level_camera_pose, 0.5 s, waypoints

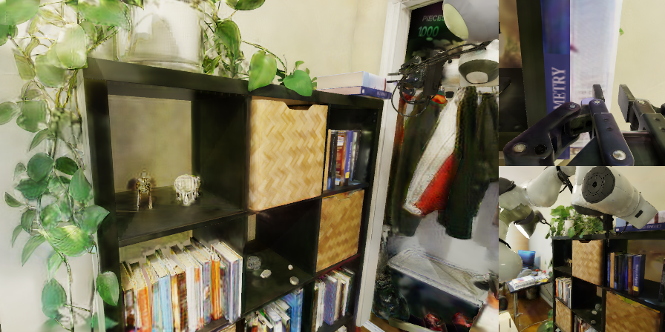R 531 -171 977, -61 -3 79, 0 -100 -3, 22. Camera -103, 1 19 98, 100 -3 0
R633457494439497579500400497022

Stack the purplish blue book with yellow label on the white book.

R630489489430515570457413476058
